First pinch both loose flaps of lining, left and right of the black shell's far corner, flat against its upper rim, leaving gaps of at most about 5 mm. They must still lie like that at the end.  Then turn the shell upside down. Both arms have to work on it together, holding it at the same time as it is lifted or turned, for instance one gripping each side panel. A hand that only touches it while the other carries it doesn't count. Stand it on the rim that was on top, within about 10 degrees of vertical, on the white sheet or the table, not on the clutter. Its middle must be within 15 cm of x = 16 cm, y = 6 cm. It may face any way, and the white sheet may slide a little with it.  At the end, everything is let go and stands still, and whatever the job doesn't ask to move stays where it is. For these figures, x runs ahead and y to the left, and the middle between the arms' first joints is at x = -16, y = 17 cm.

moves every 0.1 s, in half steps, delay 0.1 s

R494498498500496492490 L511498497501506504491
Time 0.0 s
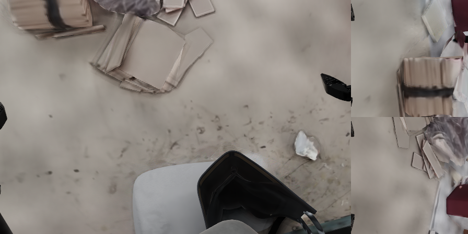C571 R589725364451557566581501559093e591714249 L391724339499558581600501501093e436713229

R489496495500492485490 L522498494501512511491
R477490487502484471492 L545498485502524521493
R469486483501476457500 L564496480504534530500e477514425
R454482477502464447500e571468497 L585498471505544541500e468510404
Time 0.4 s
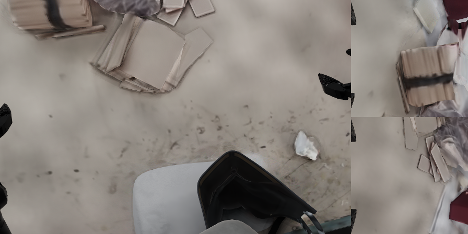C571 R587724362456564563575488565083e596712248 L397723338503556582599512488084e435714222

R450482472502458440500 L592496465507550550500
R449484465500452440500 L603498464509552552500
R447484465499448442500 L599500463509550552500
R452484464500446446500 L600500461511550551500
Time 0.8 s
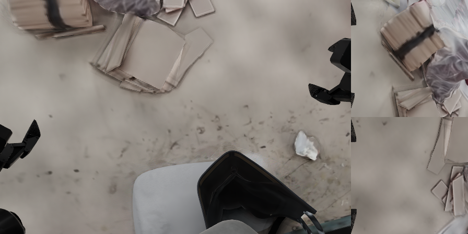C571 R578720357466578553547465581083e609705249 L414720333511553584582542462084e430715205

R450482462499442450500e570420532 L597498462513552551500
R455484459501440452500e568414533 L594500461513550551500
R460482458500438454500 L592500461513550551500
R459486453498436460500 L594498459515550552500
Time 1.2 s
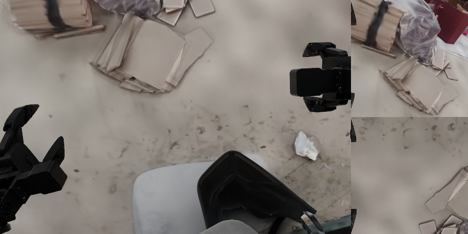C571 R568716348479589540488457589083e624688256 L436718325524551583536574444084e420709189

R461484454501436465500 L594498461517550550500
R464486451502434469500e538418519 L594498459518552548500
R464488449502432471500e535414518 L592498461517550550500
R473488447505430472500 L590496460517550550500
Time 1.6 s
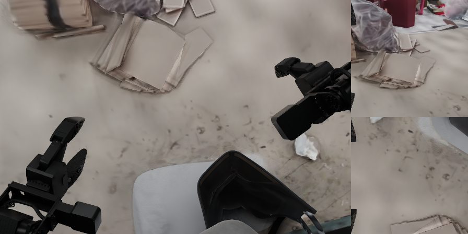C571 R559713337484593532437466570083e630675261 L455717318534551579485586451084e410701185

R470490444506430479500 L594492461520552547500
R472492445507430481500 L589492462521554545500
R472494443511430484500 L590492460521554545500
R475496441514430487500e516450496 L587490462523554546500
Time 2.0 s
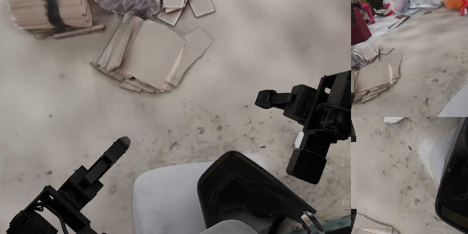C571 R552712325483594528406476525083e634665262 L474716310545554571442578477084e401694191

R476496437513430489500e514456495 L590490460523556544500
R482498437517430490500 L587488462524556542500
R480500438521430493500 L587488462522556541500
R485502434524432494500 L590486460522558539500
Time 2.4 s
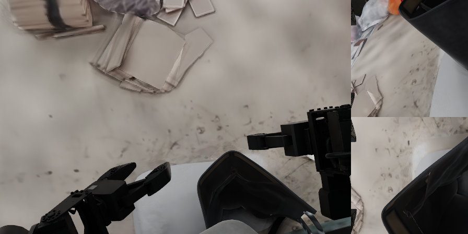C571 R547711314475593528404481477083e636657261 L490715302552559562420559512084e398692202

R483502433528432497500 L589484462523560535500
R490506437526440497500 L577488469519552530500
R485502448522452502500 L565490474516546523500
R489500466518468501500 L547492482510532515500
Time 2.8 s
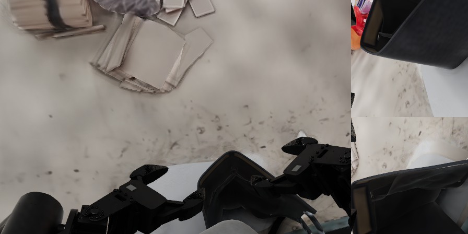C571 R544712299463588530430495429083e637662256 L508713293559566546423530556084e403693226

R491498479512482501500 L530494490508520510500
R496500491506492502500 L516498496503510505500
L506500500
hold
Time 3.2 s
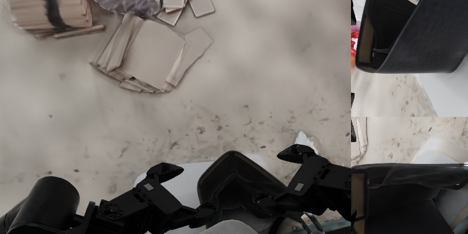C571 R543712295459585532439500421083e635670253 L514713291561568541429522567084e407691235

hold
hold
R496512501
R491524504
R481550507
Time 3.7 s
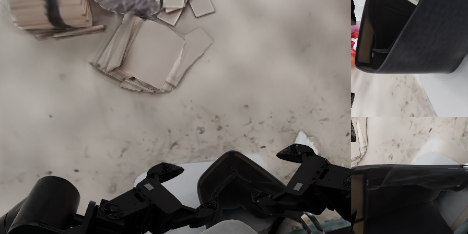C571 R542714296459585533439501421083e635672253 L514713291561568541429523567084e407691235

R475572514
R475568508e487526503
R478554504e495508503
R495530503499500498480
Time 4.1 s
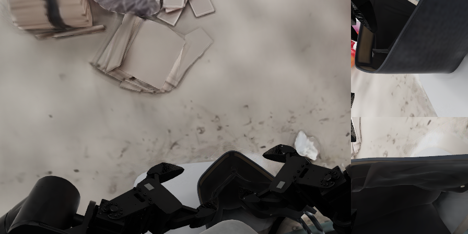C571 R538725299458585533438500421083e632678253 L514713291561568541429523567084e407691235

R498512499498502499480
R504502507500502500464
R506500508500500500473e512478503
R508500508500500500463e514470504
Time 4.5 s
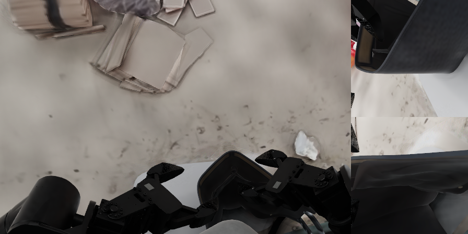C571 R538729299459585532438500421053e632678253 L514713291561568541429523567084e407691235

R510500509501500498474
R507500506500500500462
R504500507500500500472
R503502503498500499479e505486504
